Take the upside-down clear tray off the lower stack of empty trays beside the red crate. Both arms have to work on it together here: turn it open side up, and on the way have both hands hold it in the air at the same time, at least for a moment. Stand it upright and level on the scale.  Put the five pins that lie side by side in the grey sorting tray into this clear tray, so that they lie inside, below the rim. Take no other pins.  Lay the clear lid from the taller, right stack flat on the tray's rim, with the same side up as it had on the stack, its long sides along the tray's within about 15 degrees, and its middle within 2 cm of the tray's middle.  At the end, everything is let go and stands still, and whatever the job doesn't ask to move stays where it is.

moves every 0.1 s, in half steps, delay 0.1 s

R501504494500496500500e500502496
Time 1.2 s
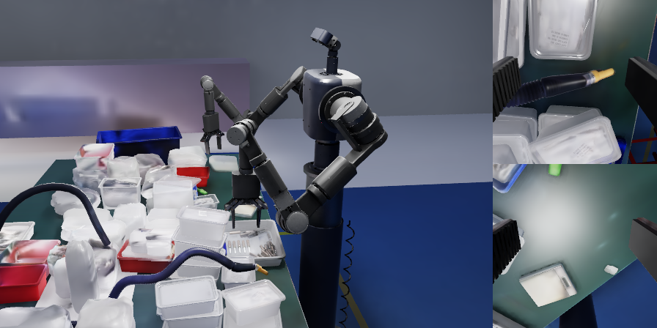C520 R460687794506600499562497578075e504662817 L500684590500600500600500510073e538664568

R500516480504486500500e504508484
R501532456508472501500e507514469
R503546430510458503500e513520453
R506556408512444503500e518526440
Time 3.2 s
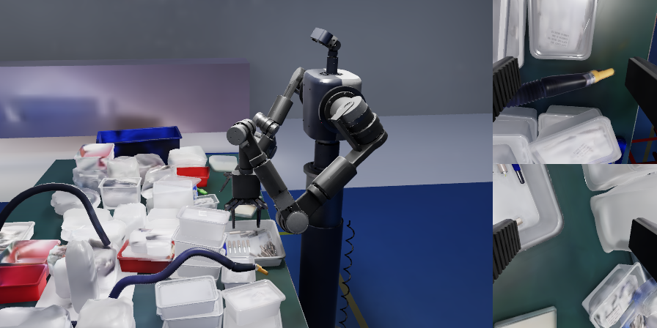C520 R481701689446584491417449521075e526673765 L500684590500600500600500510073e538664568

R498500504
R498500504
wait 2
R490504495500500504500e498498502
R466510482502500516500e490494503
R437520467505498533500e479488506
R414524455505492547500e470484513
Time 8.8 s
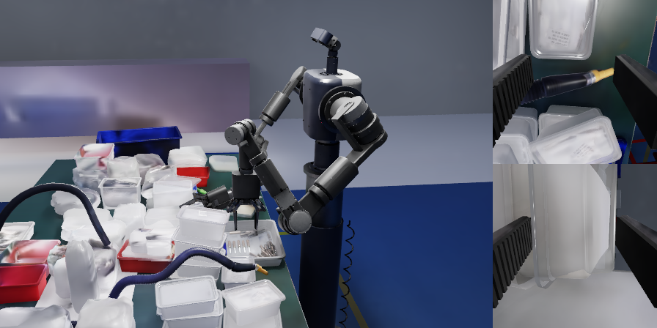C520 R436708667409530471469405499059e516668771 L500684590499600499600501510057e539662562

R500500500500500500504 L500500500500500500488
L500500500500500500488
L500500500500500500489
L500500500500500500494
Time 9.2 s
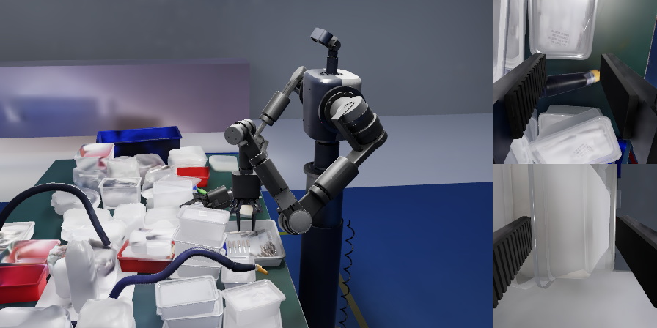C520 R436708667409530471469405499059e516668771 L500684590499600499600501510039e539661562

hold
hold
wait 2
R500488500 L499490506
R500476500 L501480512
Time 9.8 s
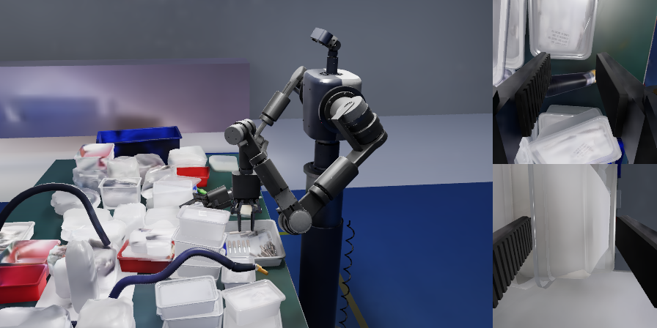C520 R436708667409530471469405499059e516668771 L500683590499600499600501510034e539661562

R500480500 L499484512
R500478500 L499484514e489480489
R502474500 L501478514e486474484
R500478498 L500482504
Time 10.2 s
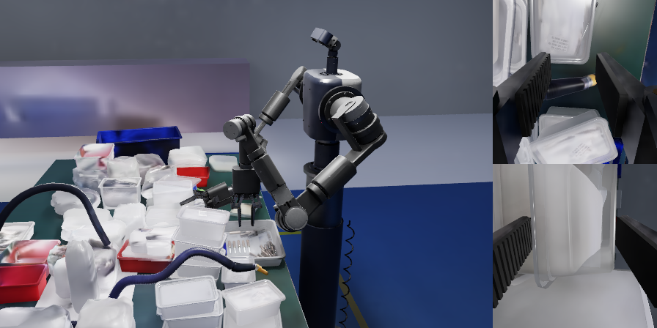C520 R436705667409531471468405499059e515667772 L500680593500600500600500510034e536659562

R500478500 L499482508
R500474500e502502502 L501480514
R500478500e504504500 L499484514e489476487
R502480500 L499482512e490472481
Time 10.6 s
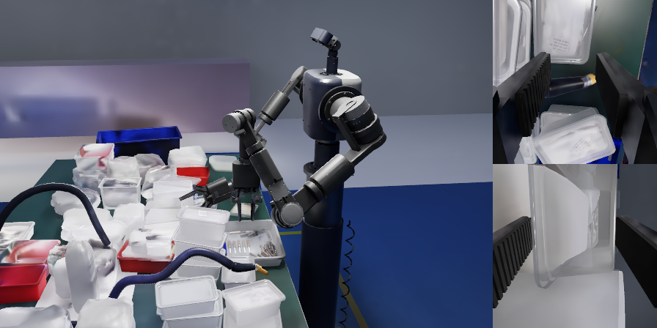C520 R436699667409530471468405499059e514666772 L500676595499600500600501510034e533655562

R502476500 L501478506
R500480498 L499484508
R503480494 L499486512
R507476493 L501482512e489474487
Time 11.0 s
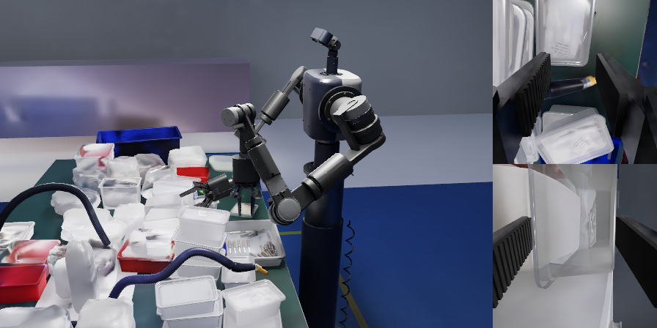C520 R437696667409531471468405499059e514666772 L500673597499600500600501510034e530652561

R507474491 L499482512e490470481
R503484494 L498490500
R500494496
hold
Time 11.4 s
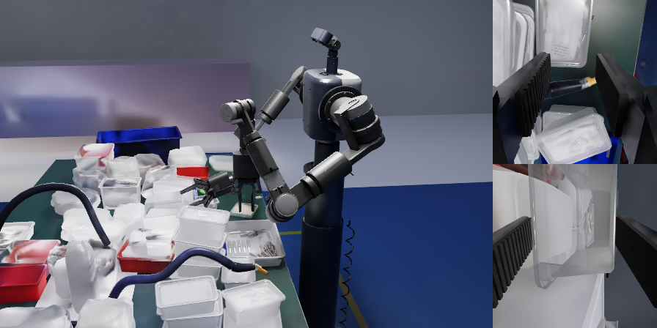C520 R437692666409531472468405499059e513665772 L500670599499600499600501510034e528648559

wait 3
R502498500502500502500e500500500
R504494498509496507500e498498502
R508488497519490514500e491494505
R510482497528486523500e487490509
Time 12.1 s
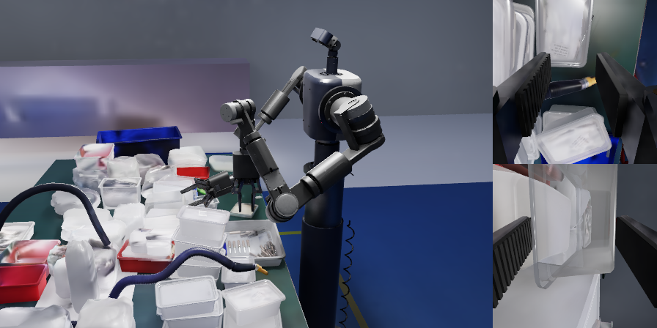C520 R438691666409529471471404494059e513665772 L500670599499600499600501510034e528648559

R515476496535484530500e483488510
R521472496542482537500e479484512
R524468497550480543500e474480515
R529468495555478548500e472478517
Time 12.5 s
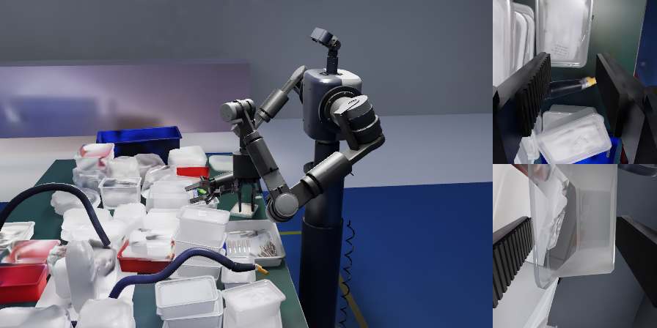C520 R442686665407516466497407464059e509662774 L500670599499600499600501510034e528648559

R535468496559478552500e470474519
R540470500562478559500e468470521
R546472503564478563500e465466522
R550476505565480565500e465464522
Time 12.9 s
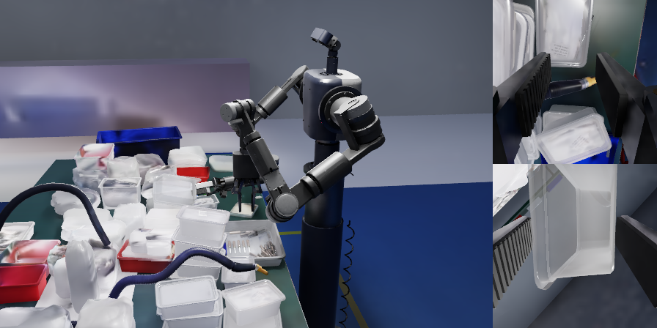C520 R448680664410499456533432434059e504658777 L500670599499600499600501510034e528648559

R551482509563482569500e466460520
R555488516561482571500e466458520
R556494520561484573500e465456522
R556500526559486573500e466454520
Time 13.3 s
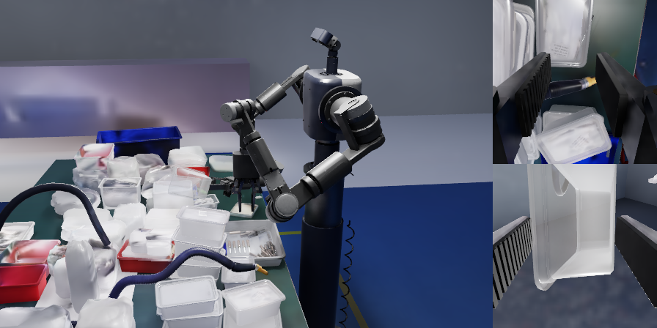C520 R460675666425480437564503423059e496649782 L500670599499600499600501510034e528648559

R555506532555486572500e468452519
R555510536549486570500e470452519
R550514541545486567500e472454517
R544516545539486565500e474454515
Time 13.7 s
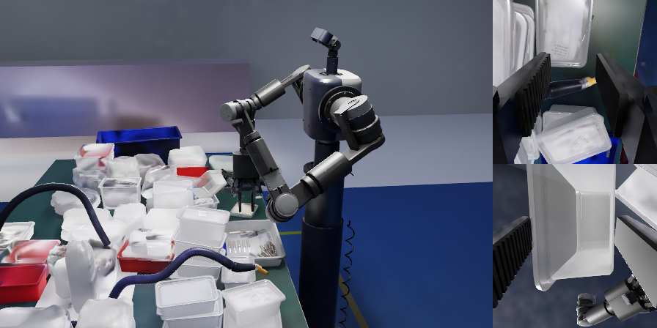C520 R471676672443473423555557439059e490641785 L500670599499600499600501510034e528648559

R537518546536488560500e478456514
R535518546531490554500e481460512
R530516543525490545500e485464510
R524516539522490539500e487468509
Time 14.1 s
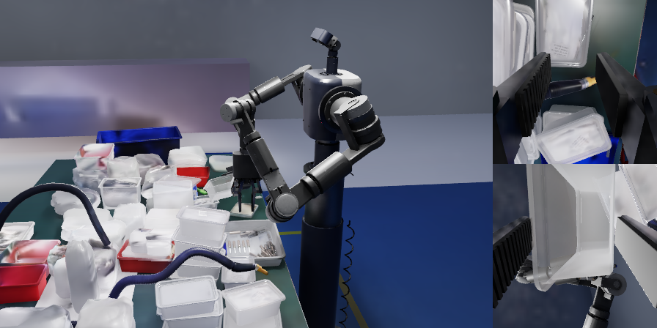C520 R480680682464474410522591465059e486631788 L500670599499600499600501510034e528648559

R517512534517492532500e489474507
R511508527512494523500e493482505
R508506515507496513500e496488504
R503502506e498496502
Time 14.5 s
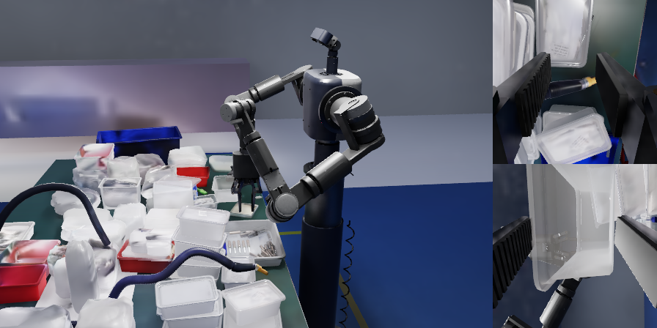C520 R483682688473478406504597476059e484627789 L500670599499600499600501510034e528648560

hold
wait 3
L496502518504502502500e497508512
L483510567514508505500e489528545
L472516630527516511500e482552591
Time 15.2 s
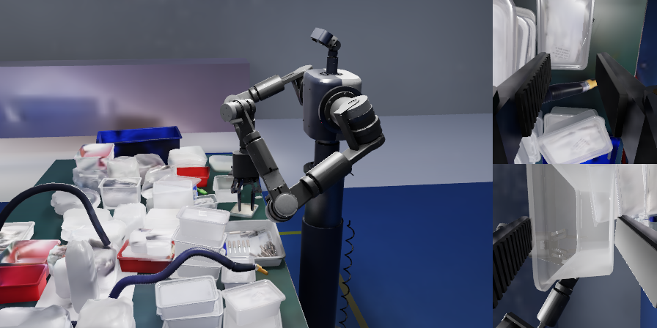C520 R484682688474478406503597476059e483626790 L499670602498600502600502508034e528649563

L473514682537520514500e486570629
L484506711545520515500e496576654
L495492715549518513500e511572664
L506480694545514509500e522558655
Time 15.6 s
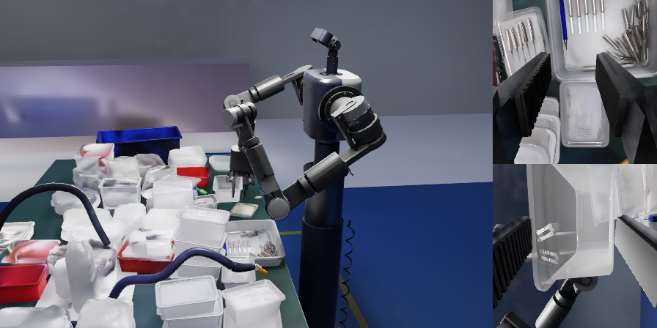C520 R484682688474478406503597476059e483626790 L493672632490596524599511499034e526660583

L512476656538508504500e525540629
L512482598524504501500e521524583
L508492541510502501500e510510535
L503498510
